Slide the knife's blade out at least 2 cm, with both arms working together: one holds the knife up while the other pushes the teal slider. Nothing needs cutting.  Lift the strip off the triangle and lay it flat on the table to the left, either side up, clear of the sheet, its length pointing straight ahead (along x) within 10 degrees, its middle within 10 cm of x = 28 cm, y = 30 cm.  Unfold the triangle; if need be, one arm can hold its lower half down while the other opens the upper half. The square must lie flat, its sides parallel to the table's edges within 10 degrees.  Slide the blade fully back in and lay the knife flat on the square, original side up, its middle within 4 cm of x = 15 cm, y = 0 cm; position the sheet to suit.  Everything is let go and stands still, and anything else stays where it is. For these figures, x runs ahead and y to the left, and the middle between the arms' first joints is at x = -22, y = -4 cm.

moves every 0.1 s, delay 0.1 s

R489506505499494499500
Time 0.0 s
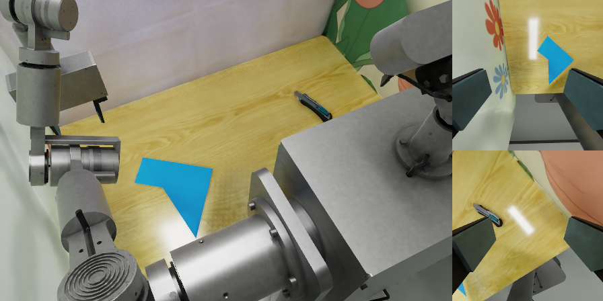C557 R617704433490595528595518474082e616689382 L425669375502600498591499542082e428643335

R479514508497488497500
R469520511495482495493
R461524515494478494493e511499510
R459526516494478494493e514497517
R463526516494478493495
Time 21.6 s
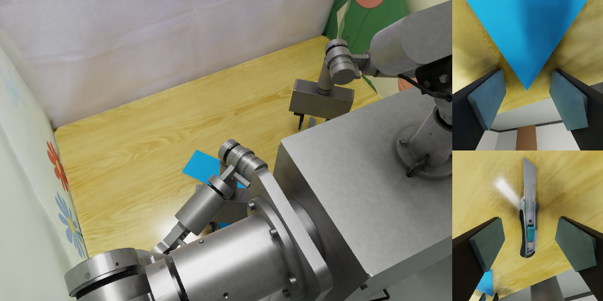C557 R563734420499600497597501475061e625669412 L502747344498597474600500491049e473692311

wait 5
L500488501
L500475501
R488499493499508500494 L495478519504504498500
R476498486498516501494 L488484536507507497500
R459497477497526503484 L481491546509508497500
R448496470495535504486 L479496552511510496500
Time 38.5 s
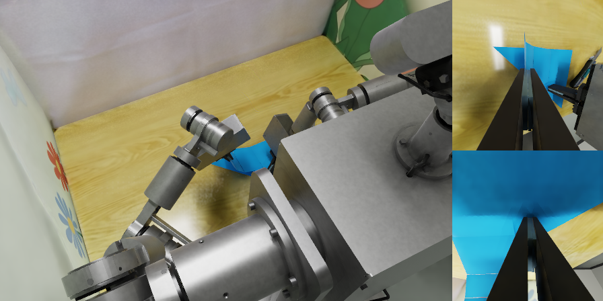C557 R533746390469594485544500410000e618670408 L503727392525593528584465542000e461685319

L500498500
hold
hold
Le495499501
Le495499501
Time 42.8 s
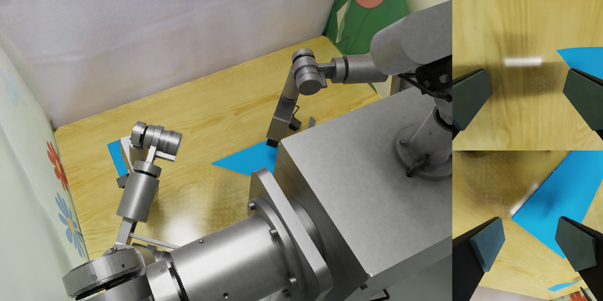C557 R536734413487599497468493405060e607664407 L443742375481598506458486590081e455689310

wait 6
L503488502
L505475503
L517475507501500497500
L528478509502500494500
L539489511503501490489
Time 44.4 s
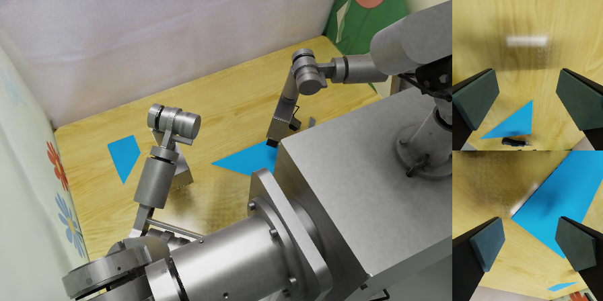C557 R536734413487599496468493405060e607664407 L473733383507599513456491590062e463687316

L549504512503501487489e502499502
L548504511503501487491e497499502
L545504511502501488488
L546503512502501488491
L540503509502500490491
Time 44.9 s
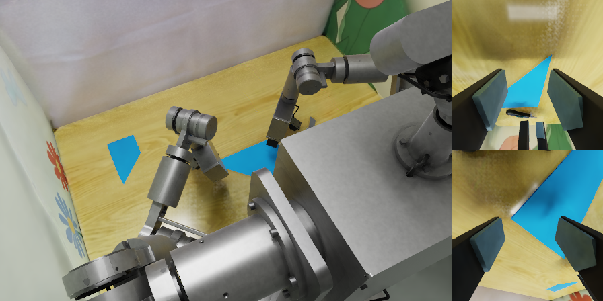C557 R536734413487599496468493405060e607664407 L502735391533593519456498590042e468687318

L531503506502500492494e494499502
L521502504501501494500e484498503
L510501503501501498500
L504500502
Le495499501
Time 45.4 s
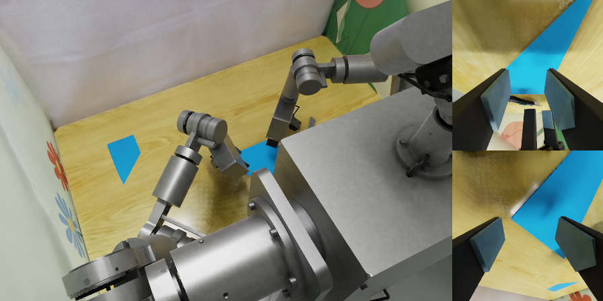C557 R536734413487599496468493405060e607664407 L512736393542589520456500590037e468686318

Le494499501
hold
hold
hold
R499506501500500498500 L503503502
R499512502499500497500 L507506503
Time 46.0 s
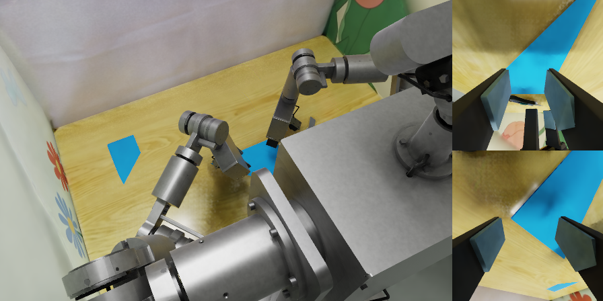C557 R536735413488599496468493406060e606664407 L513737393542589520457500590037e467686319

R498513502499500496500 L508507503
R499509502 L505504502e490496505
R498508502499499498500 L506505502e488495506
R498512502499499497500 L506509503
R499513503499500497500 L508509504
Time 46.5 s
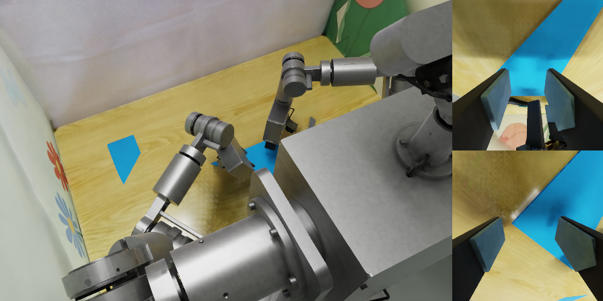C557 R535742414494600495468493405060e600662403 L516741395541589520456500590037e466685321

R499512502499500497500 L510508504
R499507501 L506505502
R500505500 L504506502
R499506500 L504509502e498498503
R500505500 L503507500e496498502
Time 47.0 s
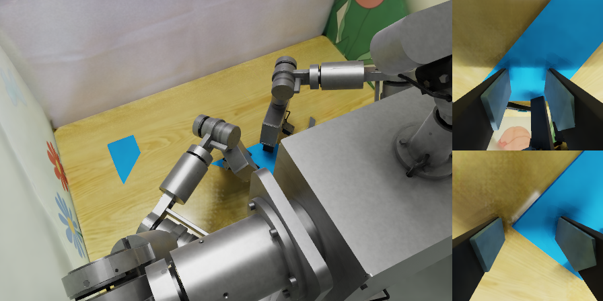C557 R534746415497600494468493405060e595661399 L520744396542588521456500590037e468684322

R500503500 L500505500
R499501497 L499503500
R498500494
R498500494
R498501495
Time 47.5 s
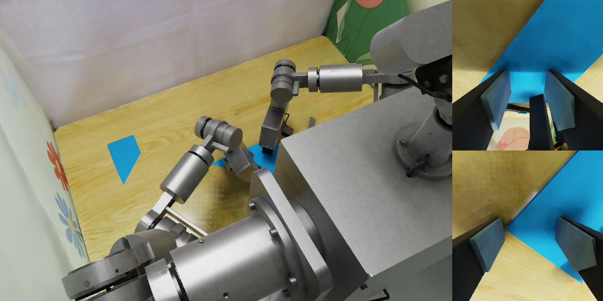C557 R534747414497600494468493405060e594661398 L520745397542588521456500590037e468683322

R499499497e499495503
R500497499e500494505
R500494500500500502500
R499491499501500504500
R499489498502500505500
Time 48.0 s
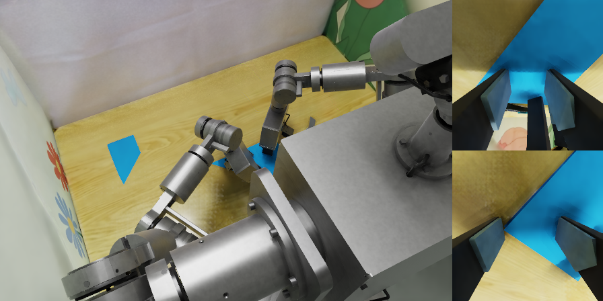C557 R534744413495600495469494405061e597661401 L520745397542588521456500590037e468683322

R500488497502501505500
R500491497501500504500
R499491497500500504500
R499489495500501505500
R499492496500501504500
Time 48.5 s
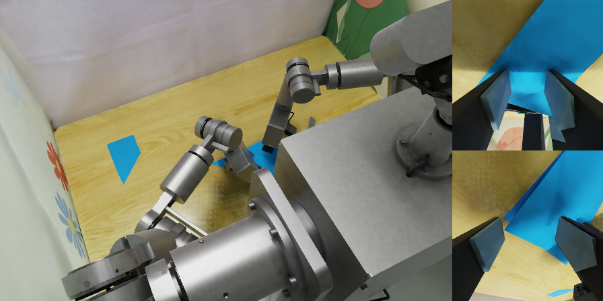C557 R533738411485599497469493405061e606663406 L520745397542588521456500590037e468683322

R499492495497500506500
R498489494495500508500
R499492496496501505500
R499495494491501506500e512510498
R497496491486501509500e516513498
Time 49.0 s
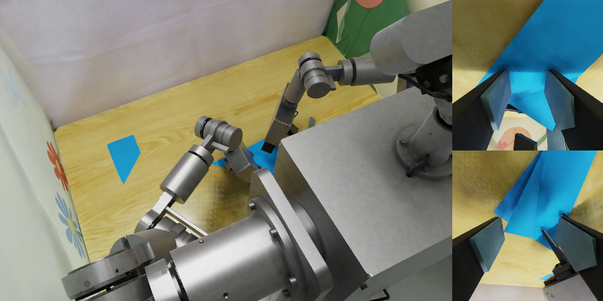C557 R531734407475596489470482406061e612665408 L520745397542588521456500590037e468683322

R497497491485502509500
R498498492486502508500
R500500497489501505488
R501503502491500503488
R501504505495500501478
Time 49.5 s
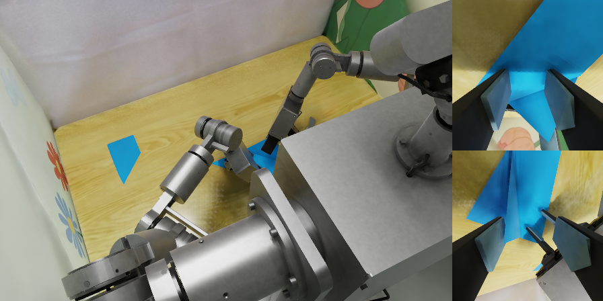C557 R531734404463586465472454416051e617669408 L520745397542588521456500590037e468683322

R502504507499501500481
R501502503500500500492
R502502503500500500481 L499498500
R502503505500500500482 L498495500
R502503505500500500492 L497494500
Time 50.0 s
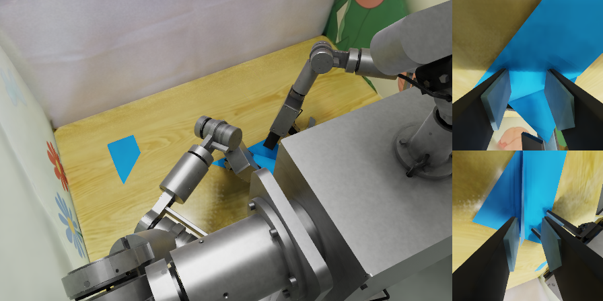C557 R532735407463586465472453416020e617669408 L520745397542588521456500590037e467683322

R500501503 L498497500
R500501502500500500482 L499497500
R501501502500500500482 L499496500
R501501502 L498497500
R500501502 L498497500
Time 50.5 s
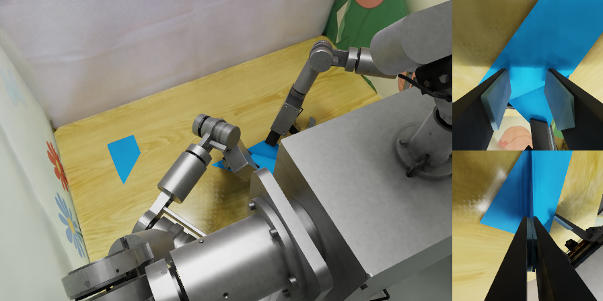C557 R532736408462586464472453416000e617669409 L519743396542589521457499590037e466683322

R500501501 L499497500
R501501501 L499497500
R501501502 L499497500
R500500502 L499497500
R500500501 L499497500
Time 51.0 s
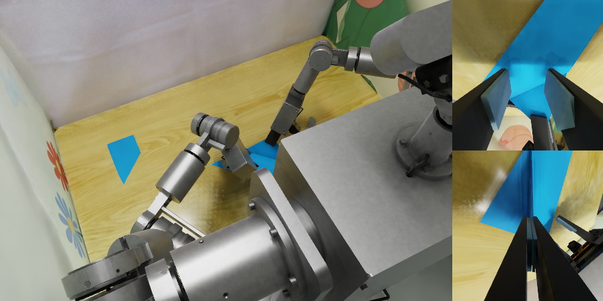C557 R532736409462585464472453416000e617669409 L518742396542589521457499590037e466683322

R501501501 L499498500
L499498501
L499498500
L499498500
L500498500
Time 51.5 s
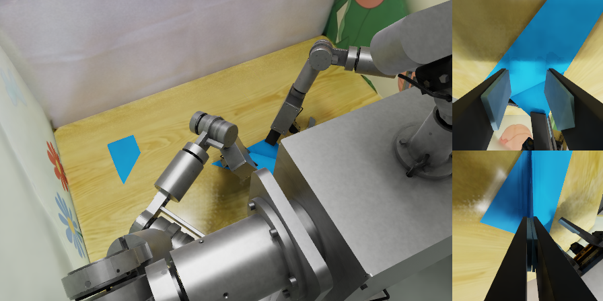C557 R532736409462585464472453416000e617669409 L518741396542589521457499590037e465683322

L500497500
L499497500
L499498500
hold
hold
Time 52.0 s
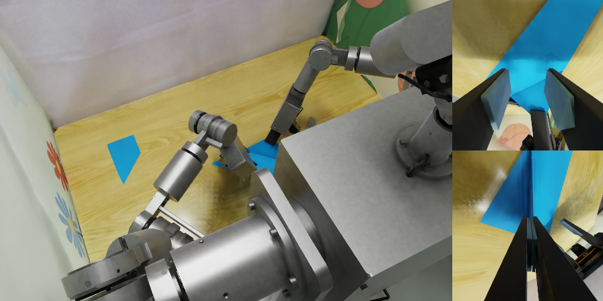C557 R532736409462585464472453416000e617669409 L517740396542589521457499590037e464683323

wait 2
R498494497501500499500 L489493504
R496489493503500499500 L478488508
R496487492505500499500 L466481509
R497486493505501498500 L459477506
R496485492506501498500 L458478494499500503484
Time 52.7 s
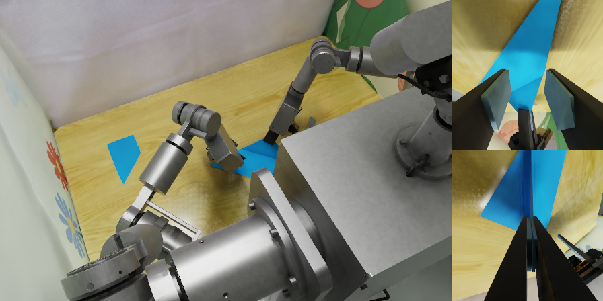C557 R531731406464588470471459414000e617668409 L504732399542588520456500590037e456680323

R496486491507500498500 L460479482498500505484
R496486489507500498500 L460479476497500506481
R495486488507500497500e490501494 L460479475497500506486
R494487486508500497500e486501492 L467483480498500505491
R492487484508500498500 L474487484499500504495
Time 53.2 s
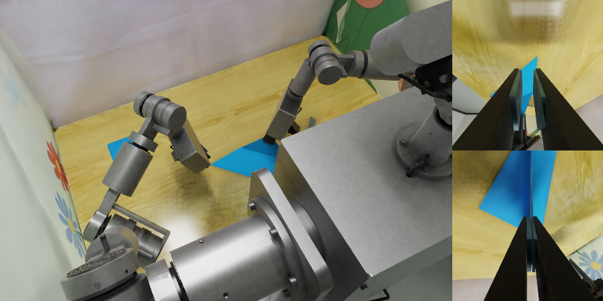C557 R529724401468593484468474409000e613667408 L483722387533593515457500590006e444678320

R493489484508500497500 L483491489500500502493e499504495
R493490484508500497500 L490495494e506505497
R493491483509499497500 L497498498
R494492483509500497500
R494494483509500497500
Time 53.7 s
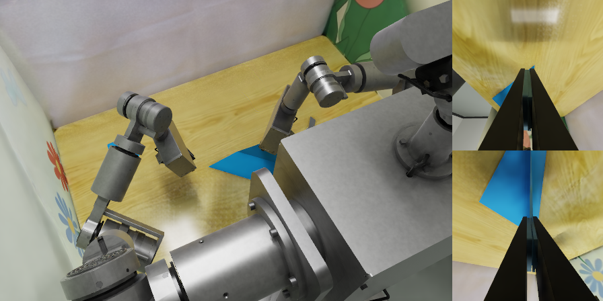C557 R526719393474596498467489406000e606666404 L478719384531594515456499590000e442679318

R493495483509499497500
R493497482506500500514 Le509503501
R493499481502500504512 Le510504502
R492500477499500503522
R491500473496500501517
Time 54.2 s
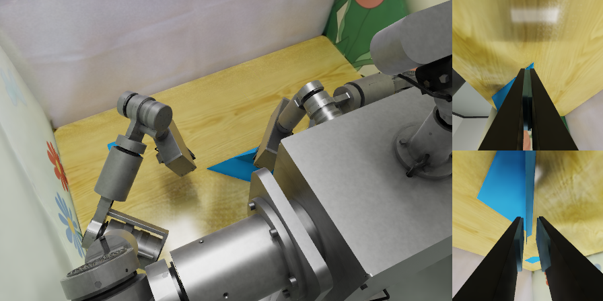C557 R522717383473596508468499405024e598666398 L478718384531594515457499590000e444680318

R490501471494500502522
R490502472494500502516
R490503472494500502520
R490504473493500503515 Le508502502
R493508478493500502505e500501499 Le509502502
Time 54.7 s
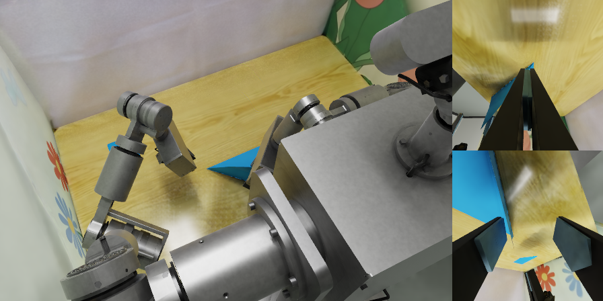C557 R517718367469595497469487406061e595668392 L478718384531594515457499590000e445680318

R495510483494501502500e501500502
R495511487495501502500
R496514487495500501500
R497514490496500501500
R498513492496500501500
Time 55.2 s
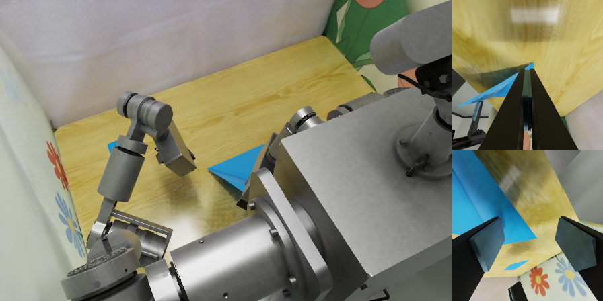C557 R514725359466593487469476408061e596670391 L478718384531594515457500590000e446681318

R499510495e502500503
R500508497e500496505
R500504499
hold
hold
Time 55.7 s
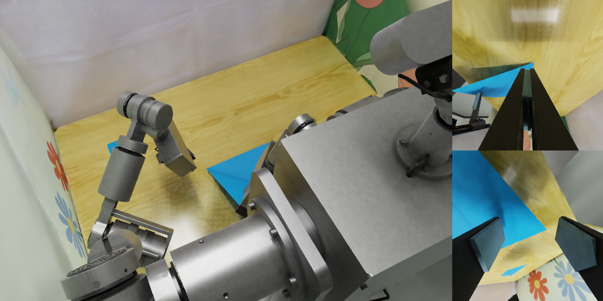C557 R513728358465593485469474408061e597670391 L478718384531594515457500590000e446681318

hold
hold
R509498511504494498500
R518496523509487495500
R527494535513482492500
